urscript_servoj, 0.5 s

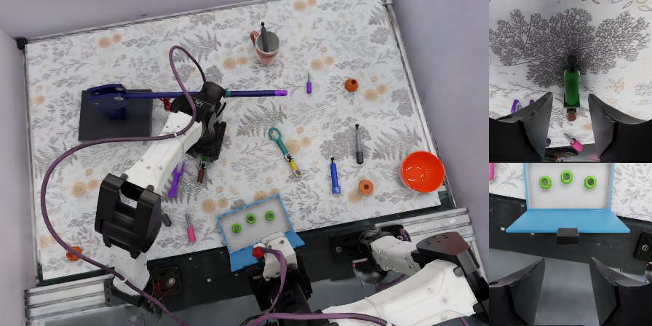R joints 103 90 88 -90 34 93, 5 -32 198, 55 11 -83, 18 -98 -1, 51. L joints -34 126 98 -63 0 -11, 316 89 22, -1 1 -100, -38 -93 0, 42. Camera 116 9 883, 18 -3 -98, -18 -98 0
servoj([1.7956, 1.5626, 1.5417, -1.5631, 0.5889, 1.6247]) # right
rq_move(113) # right
servoj([-0.5906, 2.2074, 1.7145, -1.0950, 0.0038, -0.1945]) # left
rq_move(139) # left

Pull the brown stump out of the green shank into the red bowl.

rq_move(110) # right
servoj([-0.5906, 2.2078, 1.6889, -1.0693, 0.0065, -0.1945]) # left
rq_move(143) # left
